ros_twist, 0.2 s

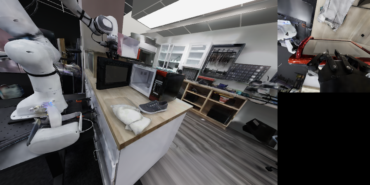R 92 -421 258, -17 -2 -99, 26 -97 -3, 33. Camera -663 -128 317, 69 -62 -36, -60 -78 19

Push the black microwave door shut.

twist: {linear: {x: -0.172, y: -0.026, z: 0.000}, angular: {x: 0.01, y: 0.01, z: 0.78}}
gripper: {position: 0.034}
